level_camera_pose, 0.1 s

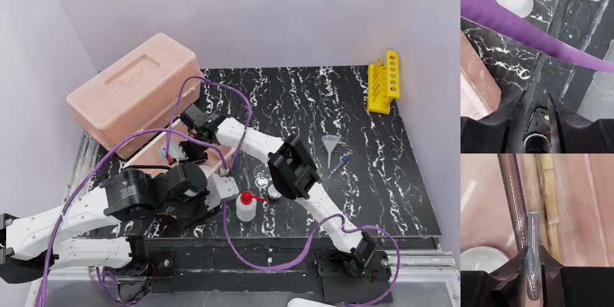R -168 900 485, -61 77 -20, -51 -18 84, 10. L -88 732 253, 53 83 19, 34 -1 -94, 26. Camera 941, -3 86 50, 100 3 0
R458725371439577480449482584010 L478683313553583519534499406026

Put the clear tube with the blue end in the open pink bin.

R457725367440576475447486584000 L478683313553583519535499406026
